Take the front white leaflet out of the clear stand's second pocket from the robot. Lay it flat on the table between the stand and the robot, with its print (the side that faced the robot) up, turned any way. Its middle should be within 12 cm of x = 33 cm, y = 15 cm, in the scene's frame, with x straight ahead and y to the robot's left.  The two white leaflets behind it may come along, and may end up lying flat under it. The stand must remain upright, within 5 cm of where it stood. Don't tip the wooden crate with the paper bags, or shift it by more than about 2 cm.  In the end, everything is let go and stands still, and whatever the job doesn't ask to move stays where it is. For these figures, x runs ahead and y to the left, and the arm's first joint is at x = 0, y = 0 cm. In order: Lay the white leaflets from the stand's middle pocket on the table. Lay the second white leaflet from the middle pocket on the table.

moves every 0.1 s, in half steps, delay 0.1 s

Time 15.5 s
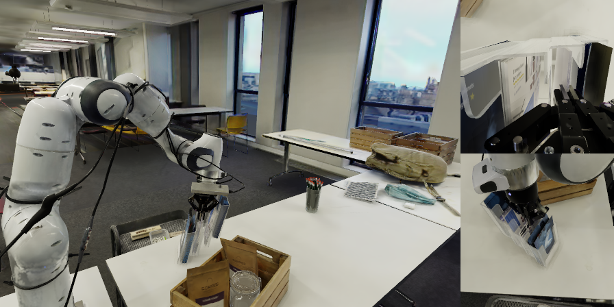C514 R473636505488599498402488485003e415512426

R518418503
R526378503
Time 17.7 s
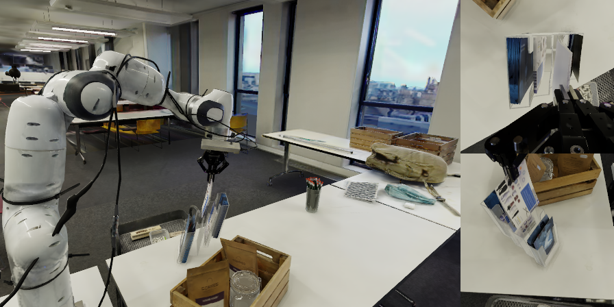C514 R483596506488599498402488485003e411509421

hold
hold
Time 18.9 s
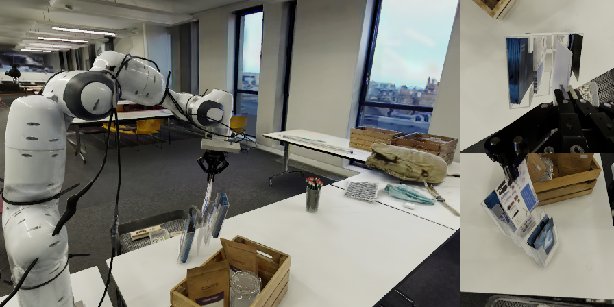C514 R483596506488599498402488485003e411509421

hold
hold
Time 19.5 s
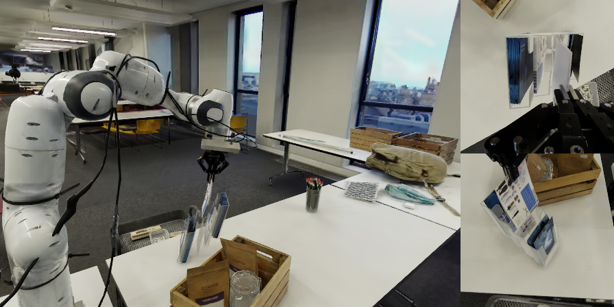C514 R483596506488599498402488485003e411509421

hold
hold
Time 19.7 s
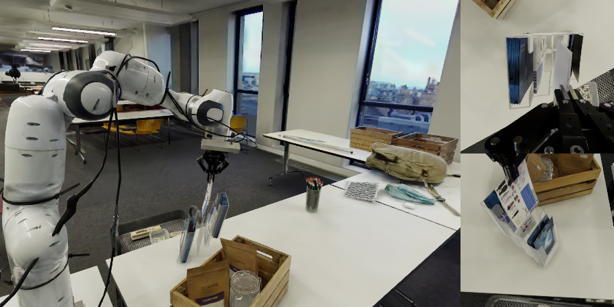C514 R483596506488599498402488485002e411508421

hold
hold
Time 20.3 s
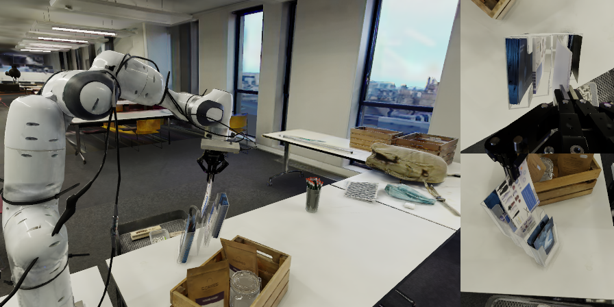C514 R482596506488599498402488485002e410508420

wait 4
R467494488502490500497
R435486473502480500497
R392490457502458500497
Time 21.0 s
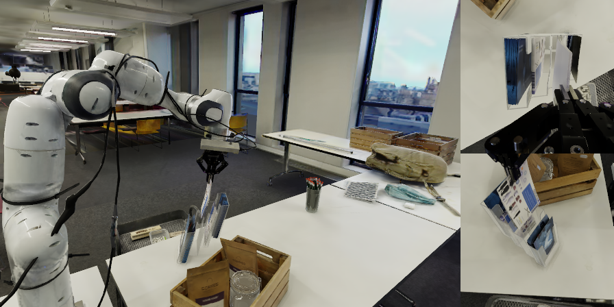C514 R480596505488599497402488482002e408507419

R361494445502442500497
R359510445498434508497
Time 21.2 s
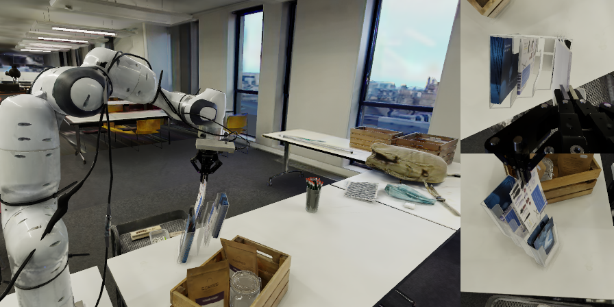C514 R471595502488599495406487469003e403505415

R367526446495430516497
R390542453487430525497
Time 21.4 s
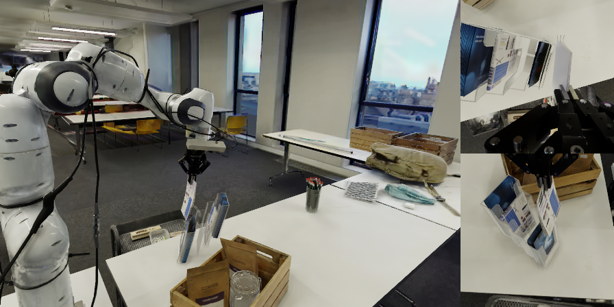C514 R460596499488599491413485452003e398504412

R406552462481430531497
R421560474476432533497
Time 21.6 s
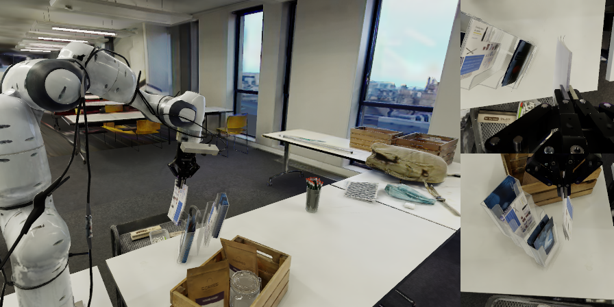C514 R452600495483597484424477439002e396503411

R433564483472432533497
R443570491465434530497
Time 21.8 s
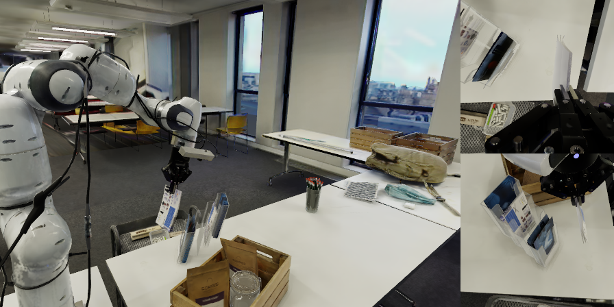C514 R445604492480595475438467429002e397504414

R452574496459434530497
R458576502455436526497
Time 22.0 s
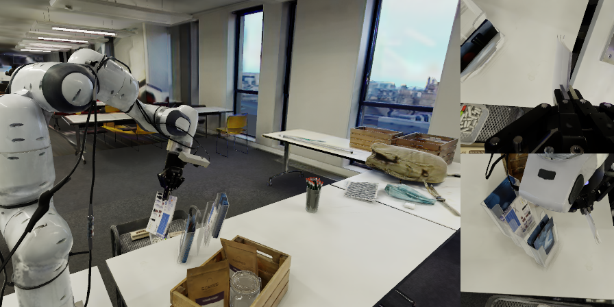C514 R440610489479590462453457423003e400506418

R464578508453438524497
R469584512451438522498
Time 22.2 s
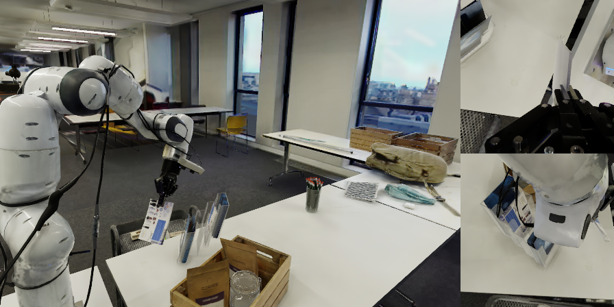C514 R437616488483584449468446422002e404508425

R471588513449440518497
R473594515447440515497
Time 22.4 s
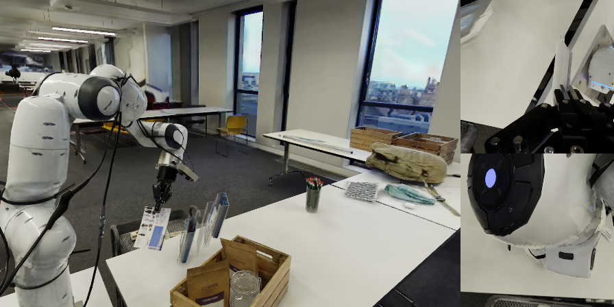C514 R434623487489576436483435426002e407513433

R473602517444442511497
R473612517444442507497
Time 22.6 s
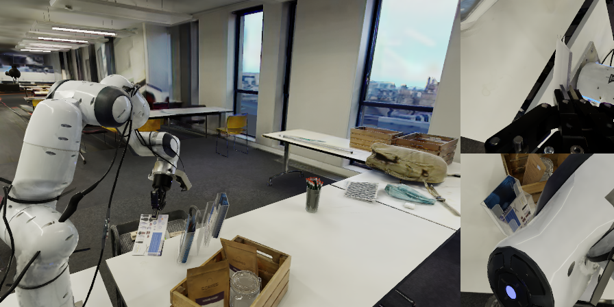C514 R431630486499567426496426433003e409518441

R475624519444444503497
R477628519450450498497
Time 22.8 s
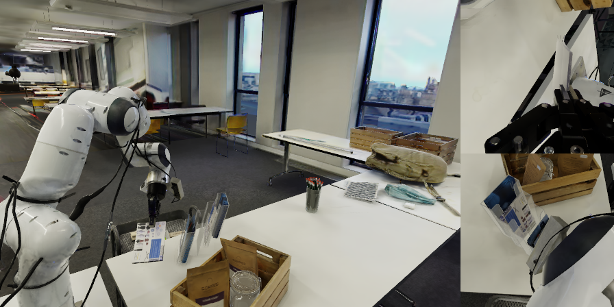C514 R428638486512556418505417444003e410526451

R481628517456456496497
R487612517468472498497
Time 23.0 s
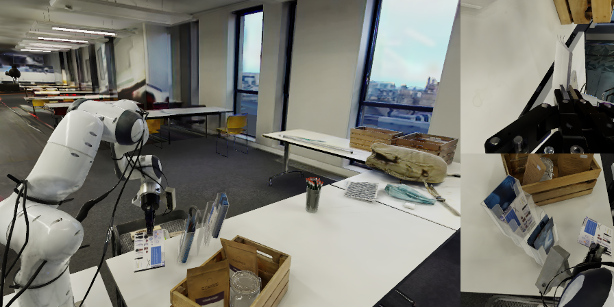C514 R426648486524547415511412455003e409534459

R493596514478486497497
R499570516486498497497
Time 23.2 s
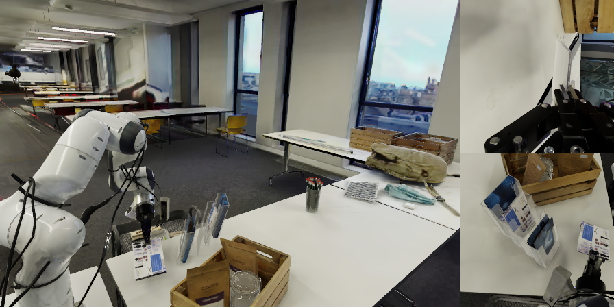C514 R424657486531541414514409461002e408542464

R505550514492504496497
R507528514496506496497
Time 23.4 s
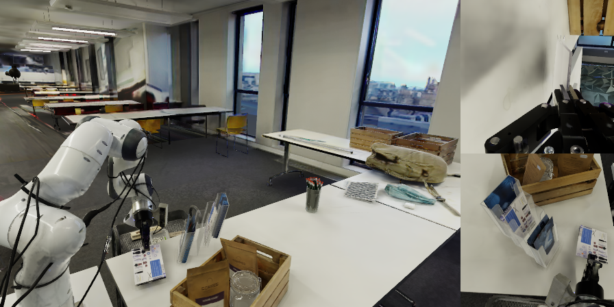C514 R424662487531540414515408463003e408546467

R505512512496506496497
R504504510496504496497
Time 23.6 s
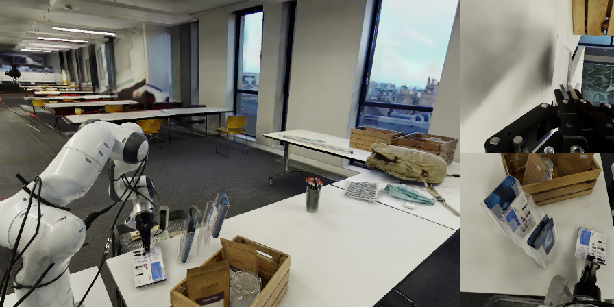C514 R424663487530539413515408463002e409548468

R502502508498504496497
R502502506496504496497
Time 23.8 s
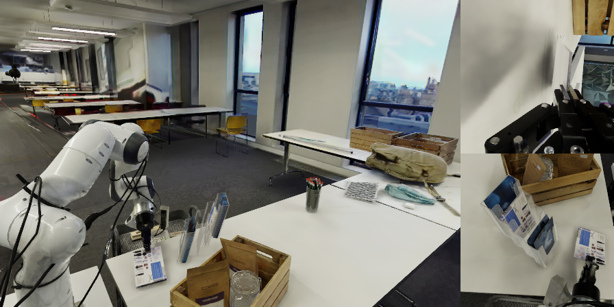C514 R424663488530540413515408463002e409548468

R502504504496504496497
R502504504496502496497
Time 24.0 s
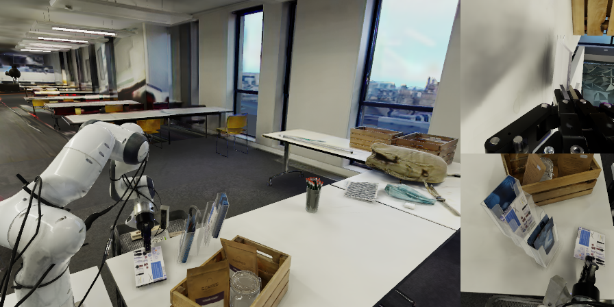C514 R425662488530539413514408464003e409549468

R500506502
R498504502
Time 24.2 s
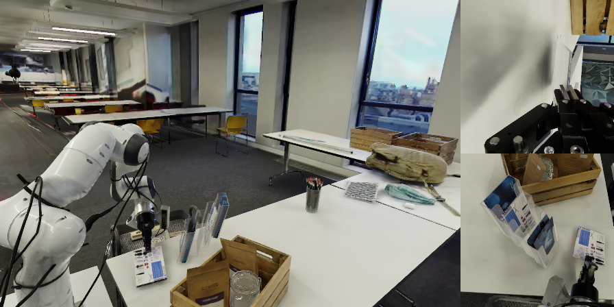C514 R425663488530538412513407464002e409550469

hold
hold
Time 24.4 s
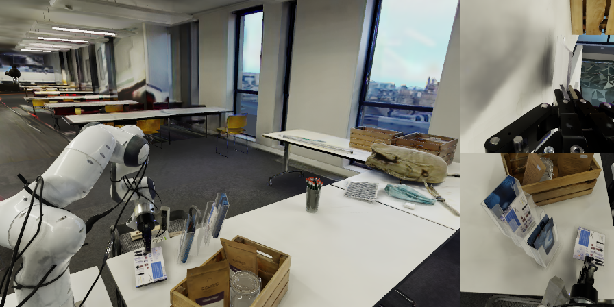C514 R425663488530537412513407465003e408551469

hold
hold
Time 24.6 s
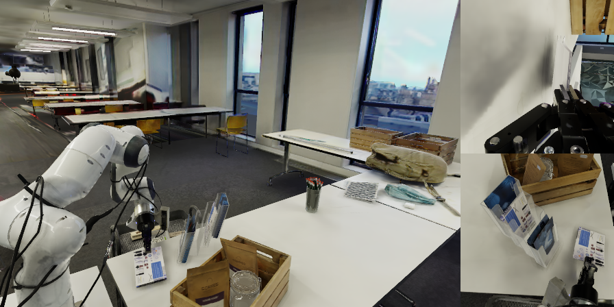C514 R424663488530537412512407465003e408551469

hold
R500498496
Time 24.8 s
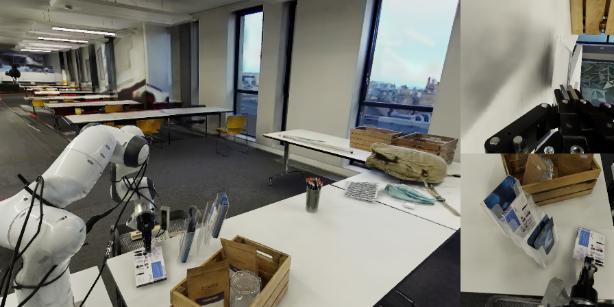C514 R425663489530537412512407465003e408551469

hold
hold
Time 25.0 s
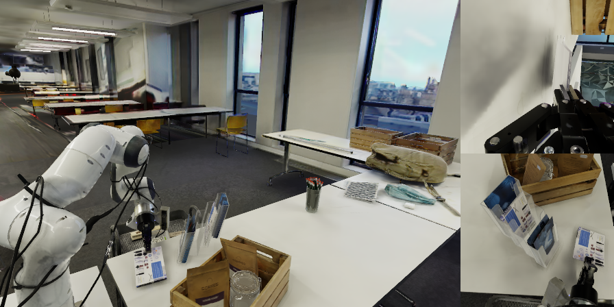C514 R425663489530537412512407465003e408551469

hold
hold
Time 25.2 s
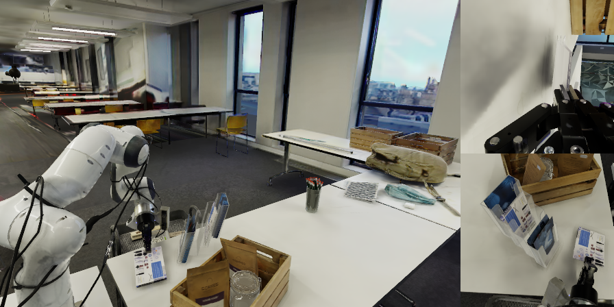C514 R425663489530537412512407465003e408551469

R500500498502500500514
R500500498502500500513
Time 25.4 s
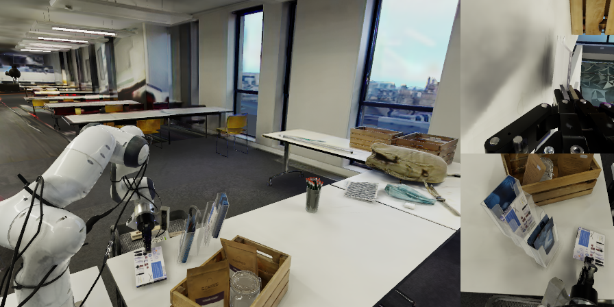C514 R425663489530537412512407465004e408551469

R498506502502500500527
R498512504502500500518
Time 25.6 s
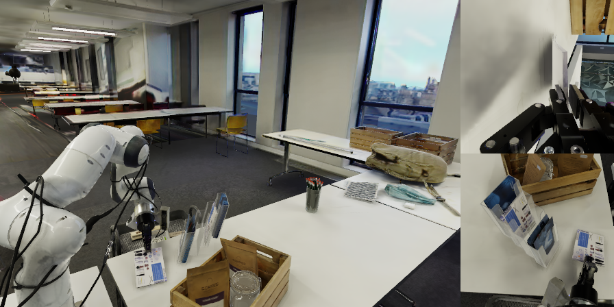C514 R425663489530537412512407465016e408551469

R495514516502500500517
R489518527500500500510
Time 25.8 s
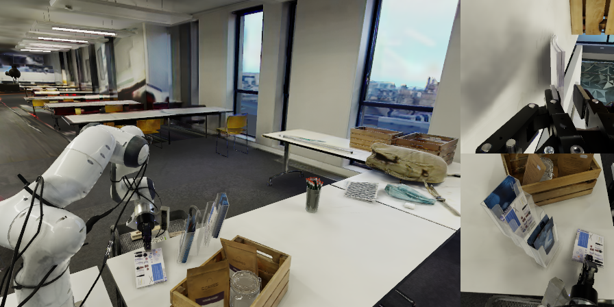C514 R425663489530537412512407465032e408551469

R482516549
R475514569
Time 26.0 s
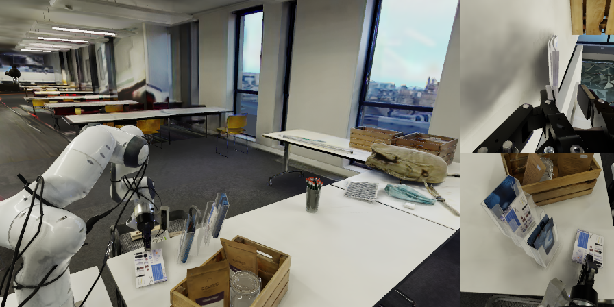C514 R424664490531538413512407464033e407552470

R472490583
R468468590
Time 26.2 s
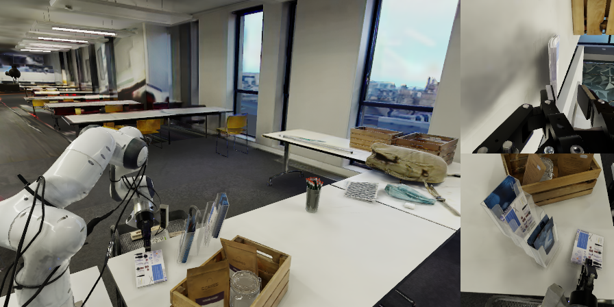C514 R422663495532538413511407464033e406554471

R470436586498502504528
R472412579498504506528
